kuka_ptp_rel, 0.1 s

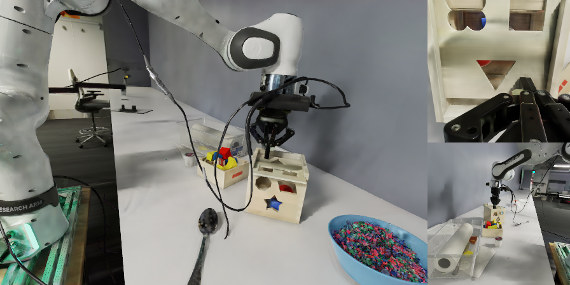R joints -4 15 -15 -103 5 119 -68, 600 -182 144, 0 2 -100, -75 67 1, 1. Camera 211 -623 360, 42 85 -32, 90 -42 5

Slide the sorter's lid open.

GRIP(0.0)
